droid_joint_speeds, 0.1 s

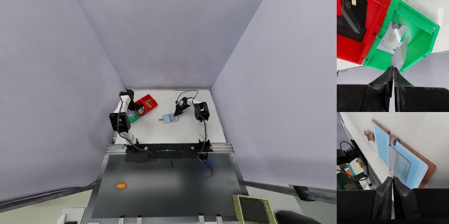R joints 14 133 95 -51 -55 2, 348 -67 39, -20 80 -56, 13 -55 -83, 0. L joints 5 104 91 -76 -2 114, 354 379 142, 3 5 -100, -95 32 -1, 3. Camera -162 13 954, 51 -1 -86, -1 -100 0

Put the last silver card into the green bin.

[0.00, 0.01, 0.01, 0.03, 0.00, 0.00, 1.00, 0.00, -0.04, -0.54, 0.57, -0.06, 0.02, 1.00]
